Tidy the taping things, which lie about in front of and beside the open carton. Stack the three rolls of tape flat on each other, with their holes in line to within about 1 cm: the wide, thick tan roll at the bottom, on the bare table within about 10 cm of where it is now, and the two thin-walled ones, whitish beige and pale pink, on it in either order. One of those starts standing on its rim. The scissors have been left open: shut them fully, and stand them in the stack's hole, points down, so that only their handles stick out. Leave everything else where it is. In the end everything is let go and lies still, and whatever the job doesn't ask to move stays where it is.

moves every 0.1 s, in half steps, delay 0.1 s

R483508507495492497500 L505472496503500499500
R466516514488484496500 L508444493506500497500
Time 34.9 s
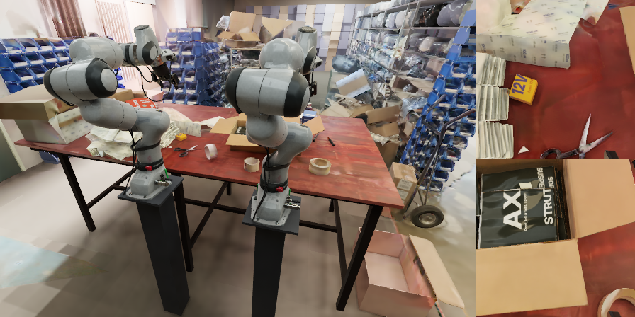C529 R576580546513587547596501473090e519537406 L403578594512586549595503470089e376539444

R449524520483474493500 L513414489511500497500
R439528527481470492500 L518396482512502495500
R438526528479468493500 L525388475513502493500
R454518523483476493500 L523412474511502492500
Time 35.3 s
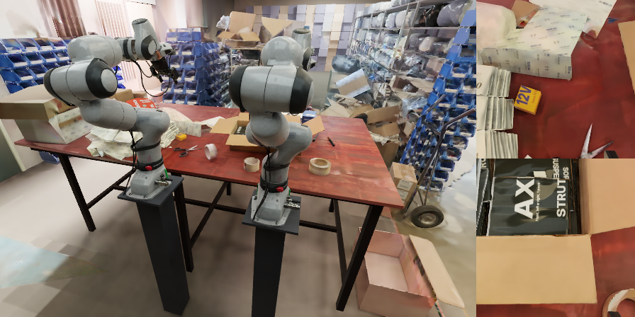C529 R569584548511590543598497483090e522535407 L403568594512584553595504470089e376539443

R457514522482476495500 L524414472509502491500
R456512524481474492500 L524414472509502491500
R449514525480470492500 L527402471512502490500
R459510522483476493500 L525420475509500491500
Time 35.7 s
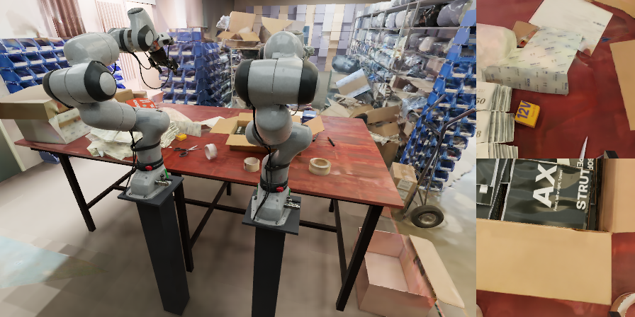C529 R562588551509593537600493495090e525531410 L404556593515581557595504469089e375541442

R457512522482474495500 L526418473509500491500
R454514523480472494500 L527414471509500491500
R448516527479470493500 L529404470509500491500
R458510523483476493500 L526422473506500492500
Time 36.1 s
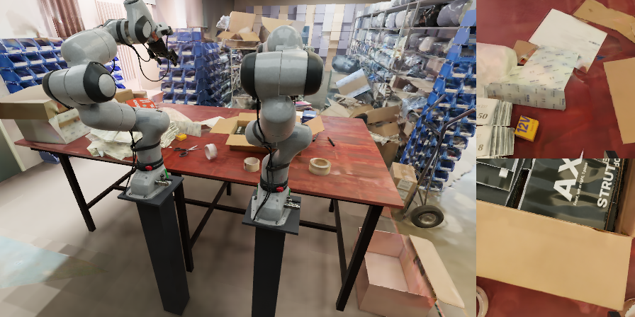C529 R556591553507595531599490507090e529527414 L406544591516577561595504470089e375541442

R456512524481476492500 L524418472507502490500
R454514523481474492500 L525414475507502490500
R449516523480470492500 L527404474510502489500
R460510520483476493500 L525424477506502492500
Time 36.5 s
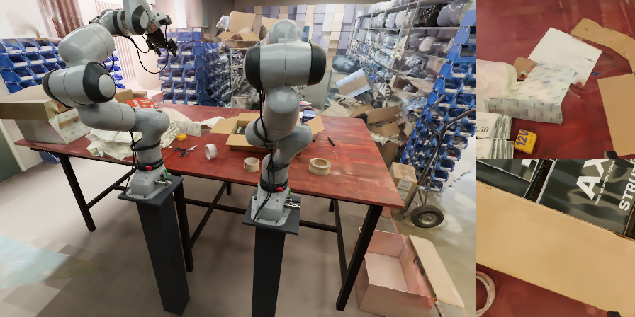C529 R549594556506597524597489519090e532522420 L408532589518573565595504469089e375541442

R458510521481476492500 L525422477506500492500
R455512521480474492500 L527416478506500492500
R449514523478470491500 L529404479507502490500
R460510520482476491500 L526424484505502491500
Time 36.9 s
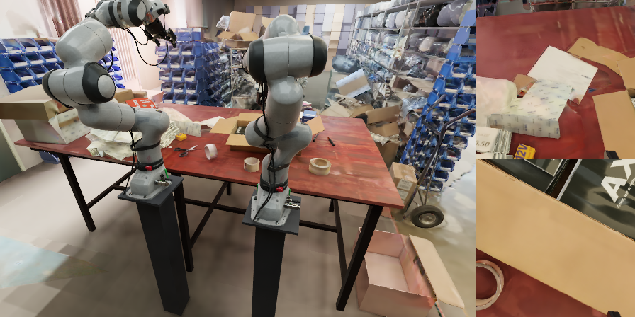C529 R542597558506598518594488531090e533518427 L409521586520569570595504469089e374541442

R459512522482474491500 L525422486505502491500
R458514521482472491500 L529418488505502491500
R450514521481468490500 L530406486507502490500
R464510517484476492500 L527424487504502493500
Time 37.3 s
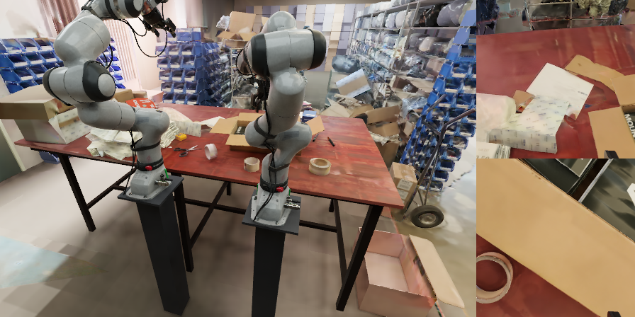C529 R534600561507599511589488543090e534515434 L411509585522565573595503469089e375540443

R453514521481472490500 L526430489502502492500
R442518524475464487500 L526434489502502492500
R450514521479470489500 L524448492501502494500
R440518525477466488500 L522464493498502495500
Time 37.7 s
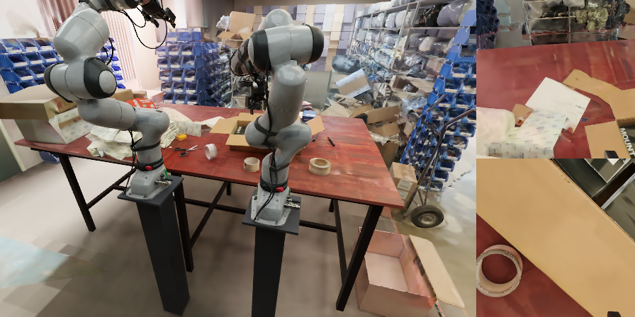C529 R527603562510599504582490556090e535512443 L412499583523561575595503469089e375538445

R434522526475462487500 L519480494497502494500
R450516521479470489500 L516490495497502494500
R441518521477466488500 L516492495497502494500
R436520523474462489500 L515492492498502495500
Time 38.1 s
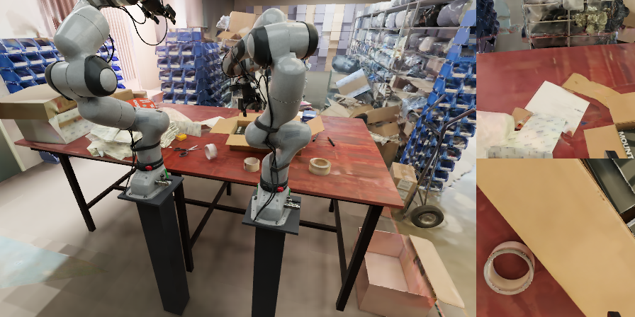C529 R517607565514599496572493569090e534510454 L413497583523561576595503469089e375536446

R450512519481468490500 L515492492498502495500
R440516520479466489500 L513494493
R434518522475462487500 L509496496
R448512518481470490500 L504498500
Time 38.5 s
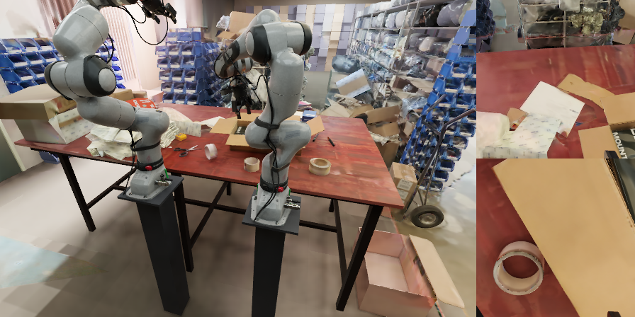C529 R508611566519597489560497580090e533510465 L415496582525561575595500468089e375536446

R439518522478466491500
R434522522474462489500
R451514520479470489500
R440518520479466489500
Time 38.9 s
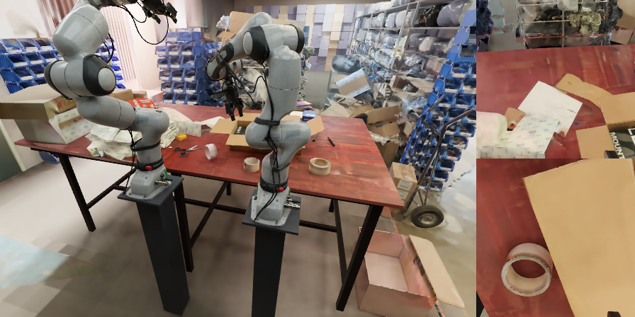C529 R499614567525595482546504588090e530511477 L415496583526561575595500468089e375536447

R434522522475462487500
R424528519473456488494
R415532521469454486494
R412538522469452486490
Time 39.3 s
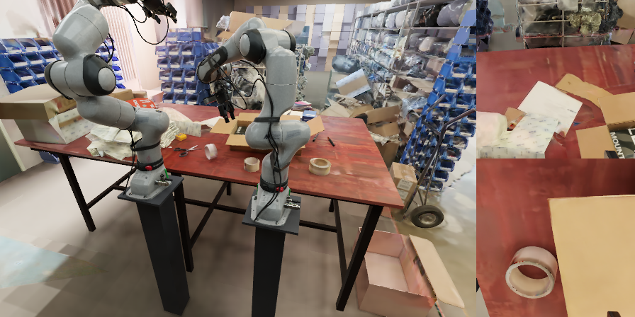C529 R489619568534591477530513595086e526515489 L415496583526561575595500468089e375536447

R414538522469452486500
R415540521469452486491
R416538522469452486495
R417538520468454488490
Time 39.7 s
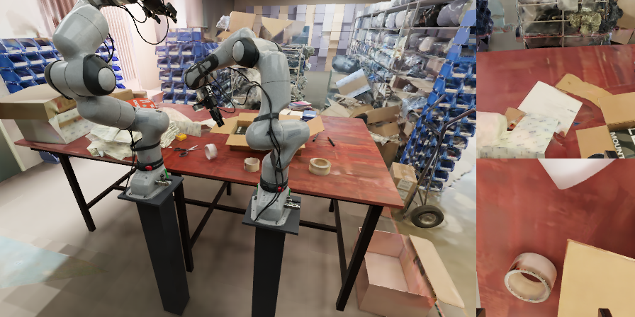C529 R476625568546585473508526596077e518524504 L415496583526561575595500468089e375536447

R418538518468454488494
R419540516468454488488
R419540516469454486493
R417542515471454487487
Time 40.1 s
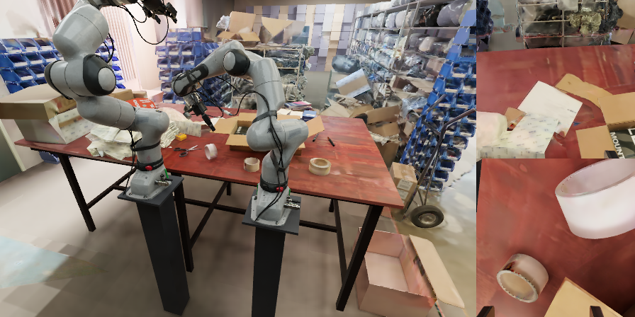C529 R465632569557577473488541591065e507536514 L415496583526561575595500468089e375536447

R423540514473456488494
R439528513478468491494
R450522514481474492493
R458514516483476493493
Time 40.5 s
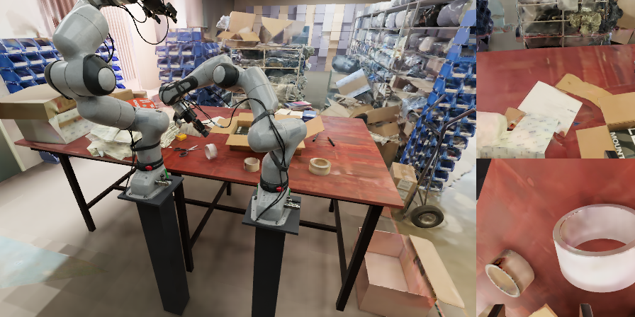C529 R454639568567571476473553580055e495550519 L415496583526561575595500468089e375536447

R464510517485478494494
R468508513487480495500
R474506511489484494500
R478504511491486495500
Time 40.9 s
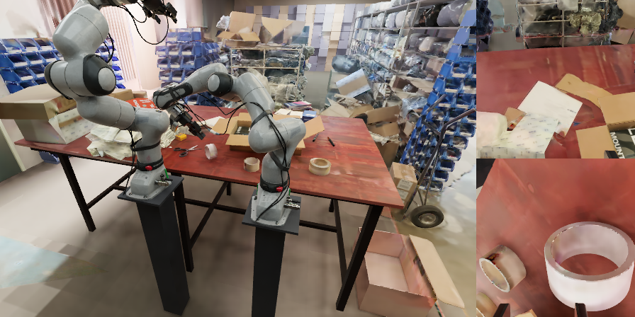C529 R449642569570568478466559573049e489559519 L415496583526561575595500468089e375536447

R480504512494486495500
R482504513494486495500
R483502511494486495500
R484502510494488495500
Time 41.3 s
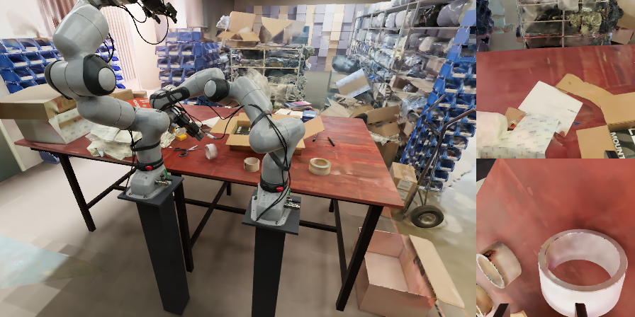C529 R446643569572566479463562569049e485565519 L415496583525561575595500468089e375536447

R488498510496492495500
R494496511497494496500
R499494511
R502492510
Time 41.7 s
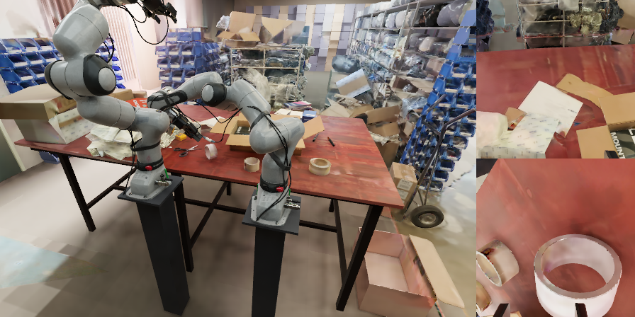C529 R444645569573565480462564567049e482569518 L415496583525561575595500468089e375536447

R502490510
R503490508
R501494507
R498498504
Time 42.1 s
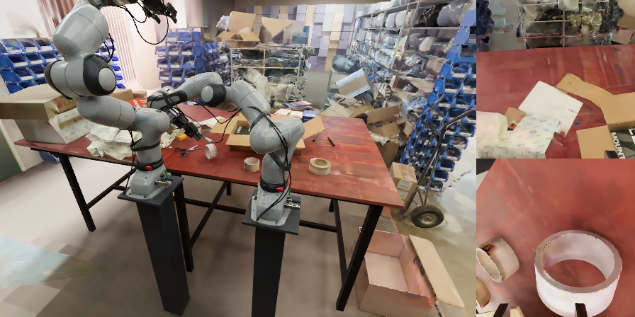C529 R444643570574564480462564566049e482570518 L415496583525561575595500468089e375536447

hold
hold
hold
hold
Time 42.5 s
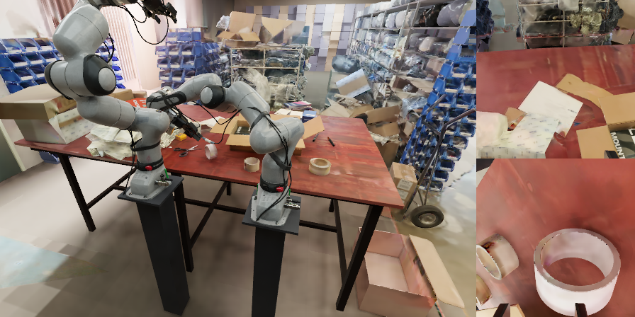C529 R444644570575564481461565566049e481571517 L415496583525561575595500468089e375536447

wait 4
R508516481503496495500
R514532464507490488500
R525552448512486481500
R533562438516482479500
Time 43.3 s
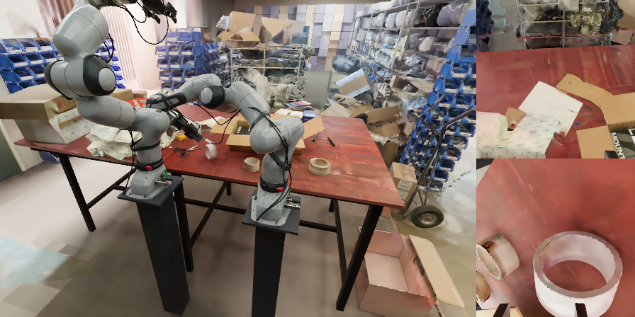C529 R445646568577562482462566565049e481571517 L415496583525561575595500468089e375536447

R539556439517484480500
R560546455515488485500
R577538473511492492500
R567520488508498497500
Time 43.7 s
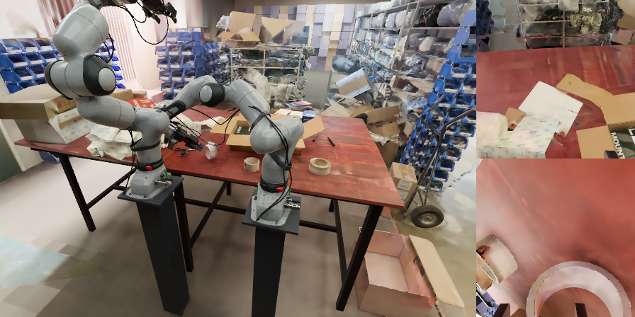C529 R448657561584554492463567565049e481568516 L415496583525561575595500468089e375536447

R570512496506500501500
R568508500508502502500
R557508498507502504500
R548506494508502502500
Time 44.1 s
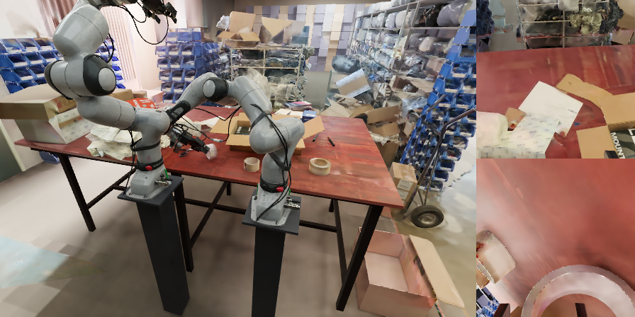C529 R457660561585553493464567565049e485563517 L415496583525561575595500468089e375536447

R534502491508502502500
R522500489508500502500
R515500490505500503460
R512500490505502503460
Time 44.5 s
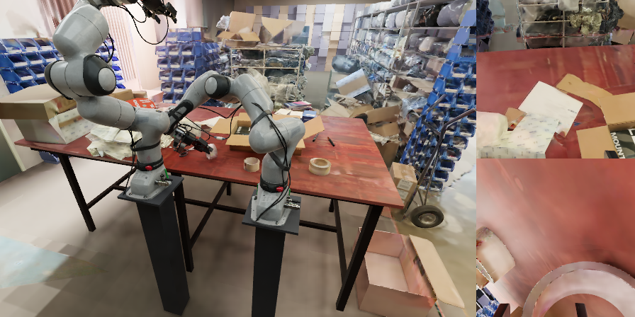C529 R460661562585553493464567565049e487560518 L415496583525561575595500468089e375536447

R510500489505502503460
R510500489505502503468
R509502491505502503484
R511506488502502501488
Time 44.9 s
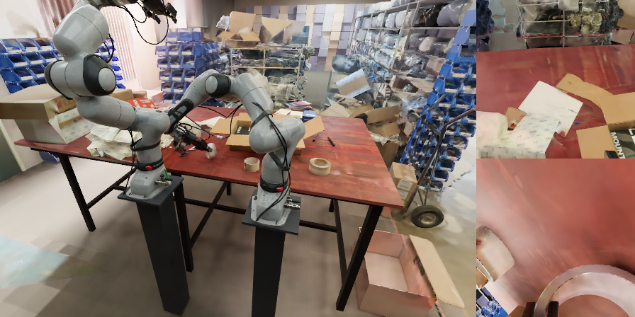C529 R460660562584554494463565567012e487559518 L415496583525561575595500468089e375536447

R511504488500502500488
R506502489498502499488
R502502492
R497502494
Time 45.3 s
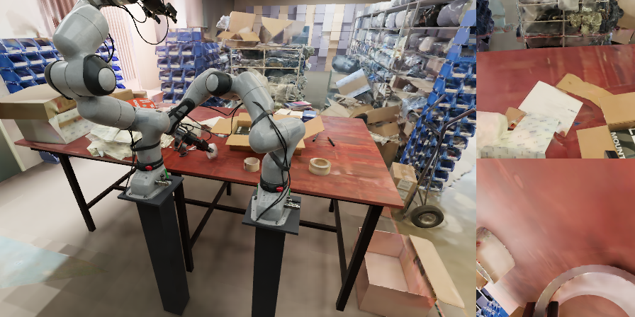C529 R462660561584554495463564567012e488557518 L415496583525561575595500468089e375536447

R497502494
R497502494
R495472497
R496442500
R495396506
R494356511
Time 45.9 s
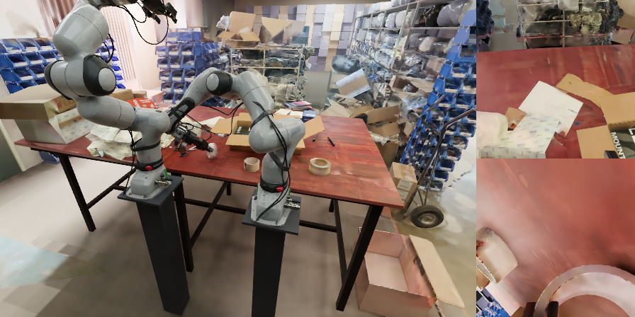C529 R462659561584554494463564567012e489557517 L415496583525561575595500468089e375536446

R512346507501504512490
R530354502504508522490
R561396491507512533490
R586438482511516540490
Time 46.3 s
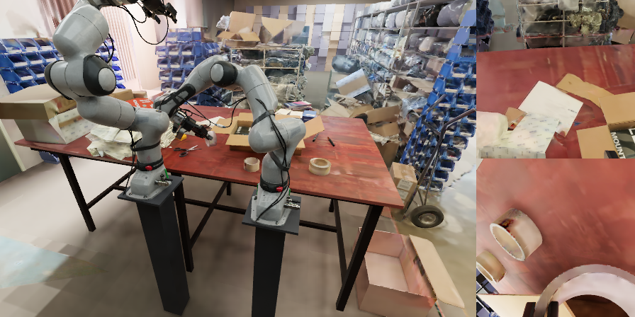C529 R462638562580559492463560571012e496544513 L415496583525561575595500468089e375536446

R602470474514518541490
R611484465517520541490
R608488462519520542490
R603484459519520542490
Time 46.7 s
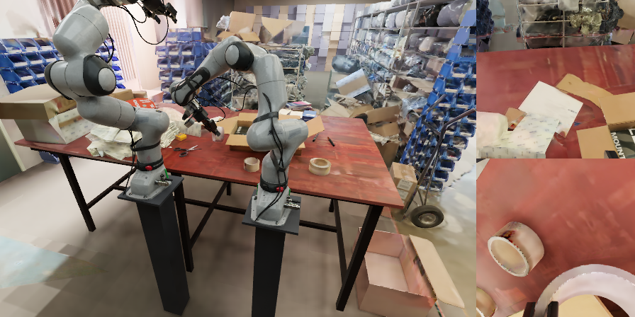C529 R474634560563577488459546579012e513525503 L415496583525561575595500468089e375536446

R599480462521520542490
R597476465520518544490
R597474470520516544490
R598472472520516544490
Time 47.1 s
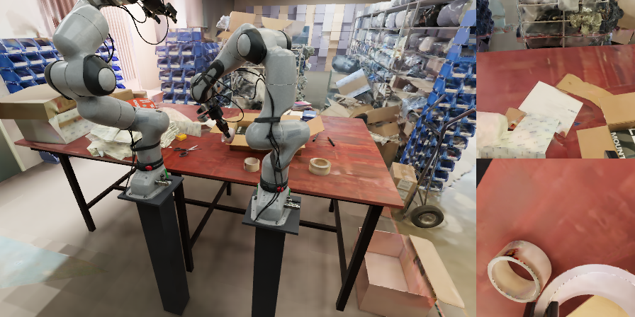C529 R488634554543589487463530588012e525514483 L415496583525561575595500468089e375536446

R570472483516508533490
R566472482515508532490
R564476482515510535490
R549478489512508529490
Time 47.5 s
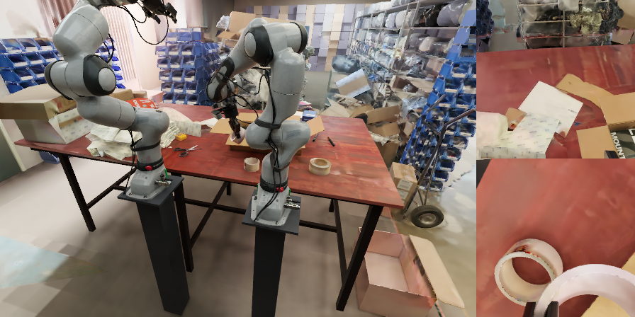C529 R501633550525596491469517593012e531510462 L415496583525561575595500468089e375536446

R560478489513510532490
R564476486513512536490
R553474489513508532490
R563472488513508532490
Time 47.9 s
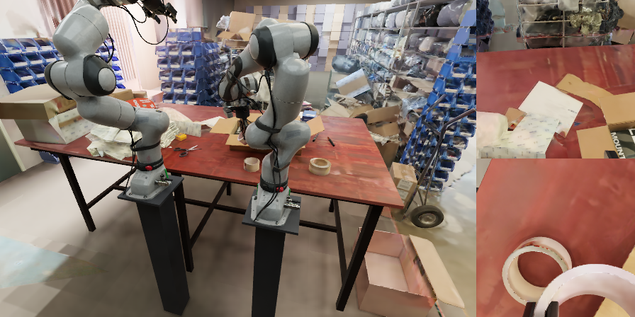C529 R511633547510599493477509597012e536511450 L415496583525561575595500468089e375536446

R564472486514510534490
R556474489513510532490
R563474488512512533490
R567474488512512533490
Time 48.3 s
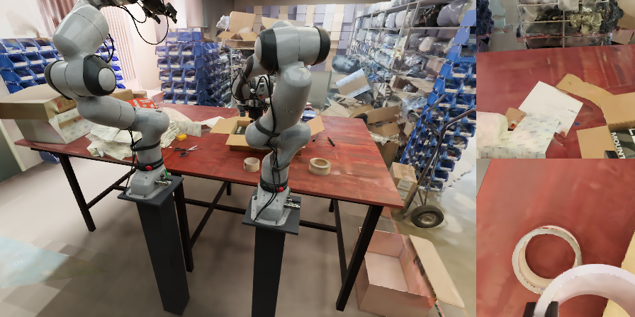C529 R522633543495600496486503599012e540513439 L415496583525561575595500468089e375536446

R562474490511510531490
R566474490510512532490
R570474487508514531490
R570474487508514531490
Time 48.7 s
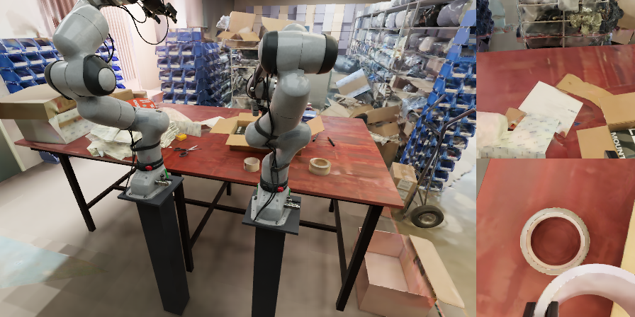C529 R534633540481598500497500600012e542516431 L415496583525561575595500468089e375536446

R574474484508514531490
R575474485508516531490
R575476485507516529490
R578480485508518527490
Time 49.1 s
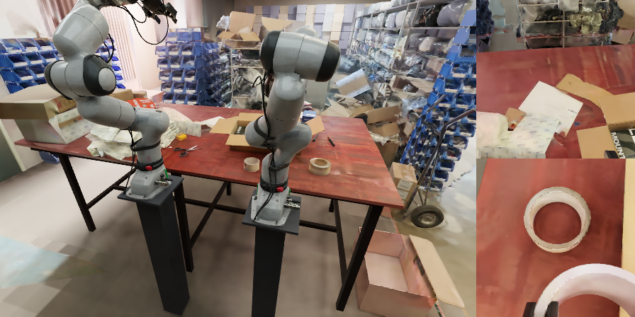C529 R546633536467594504510499600012e542518428 L415496583525561575595500468089e375536446

R582482486510520528490
R585482488509520525490
R590486488510520523490
R596490489509522523490
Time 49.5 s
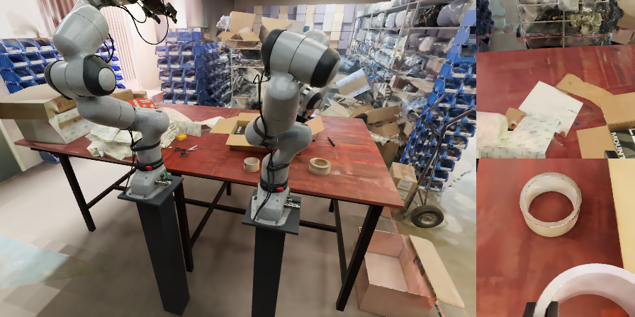C529 R556634532458590511522498597012e542519426 L415496583525561575595500468089e375536446

R599494488508522520490
R604500487506524519490
R608506487507524517490
R608510487505524516490
